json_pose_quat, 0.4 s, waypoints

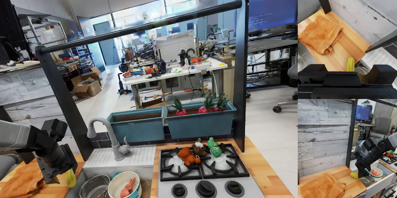R 527 116 157, 36 44 -82, 76 -65 -2, 53. Camera 203 -352 573, 90 23 -38, 16 -97 -20
{"arm": {"position": [0.527, 0.116, 0.157], "rotation": [0.134, -0.867, -0.398, -0.268], "gripper": 0.053}}

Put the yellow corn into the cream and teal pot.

{"arm": {"position": [0.539, 0.120, 0.125], "rotation": [0.121, -0.877, -0.375, -0.274], "gripper": 0.052}}
